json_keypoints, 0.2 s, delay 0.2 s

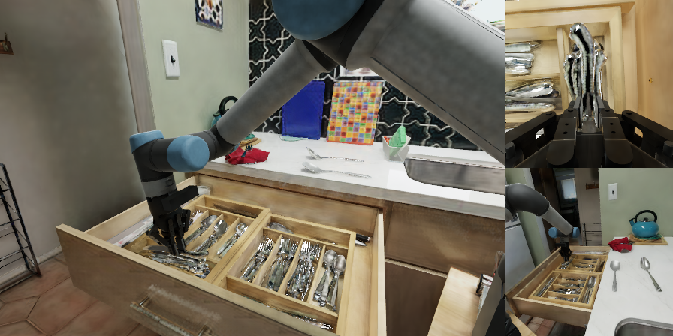R 656 287 -104, -17 -6 -98, -28 96 -1, 16. Camera 131 525 301, 67 -67 -33, -71 -71 -1
{"arm": {"points": [676.5, 294.2, 14.0, 661.2, 269.5, -103.8, 651.2, 303.9, -104.2]}}

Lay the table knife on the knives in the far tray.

{"arm": {"points": [675.5, 292.2, 0.7, 658.5, 275.1, -117.3, 652.8, 294.5, -117.6]}}
